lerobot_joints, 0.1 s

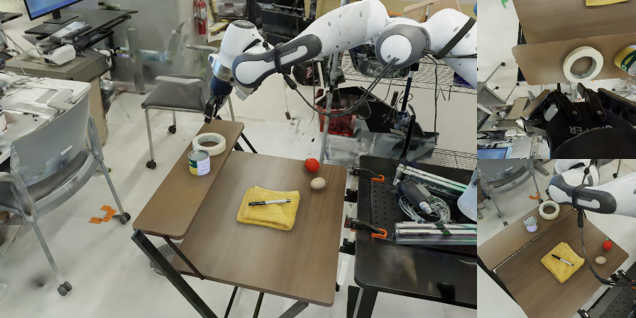R joints -12 59 6 -58 -5 137 -4, 858 -113 217, 34 -1 -94, 4 100 0, 46. Camera 393 1059 882, 25 -80 -55, -95 -30 0
{"j1.pos": -11.9, "j2.pos": 59.2, "j3.pos": 6.5, "j4.pos": -58.3, "j5.pos": -5.3, "j6.pos": 137.3, "j7.pos": -4.1, "grip.pos": 52}

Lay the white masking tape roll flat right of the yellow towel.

{"j1.pos": -11.9, "j2.pos": 59.4, "j3.pos": 6.5, "j4.pos": -59.3, "j5.pos": -5.3, "j6.pos": 138.4, "j7.pos": -4.1, "grip.pos": 52}
